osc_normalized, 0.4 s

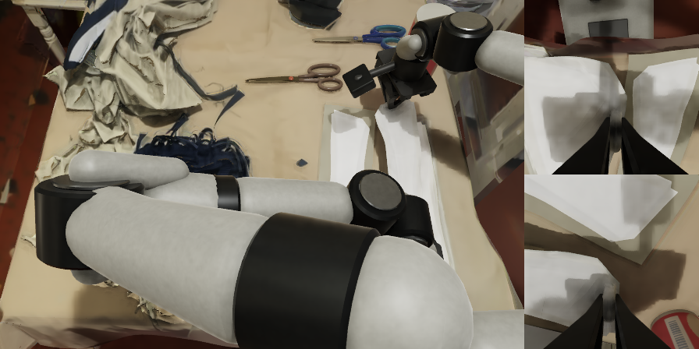R 503 -55 84, -1 0 -100, 96 27 -1, 9. L 158 12 87, -14 1 -99, 11 99 -1, 8. Camera 7 222 755, 46 -4 -89, -4 -100 2

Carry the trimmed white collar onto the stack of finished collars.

[-0.040, -0.192, -0.211, -0.007, 0.005, 0.054, 1.00, -0.083, -0.304, -0.213, 0.004, 0.000, 0.055, 1.00]
